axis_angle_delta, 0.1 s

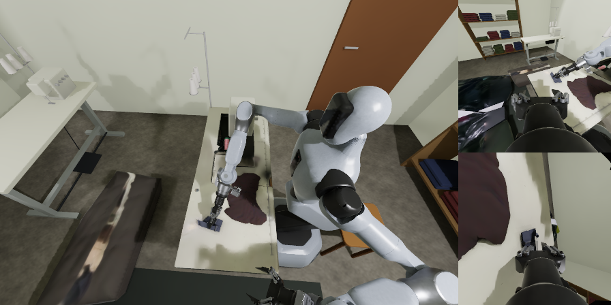R 497 202 80, 27 78 -56, 21 52 83, 23. L 294 448 286, 74 -30 -60, -37 -93 1, 90. Camera 378 507 1152, 4 -60 -80, -100 -7 0

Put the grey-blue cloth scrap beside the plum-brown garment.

right position: -0.6 -1.3 1.9; rotation: 0.80 0.38 0.47 0.1; gripper: 2.4
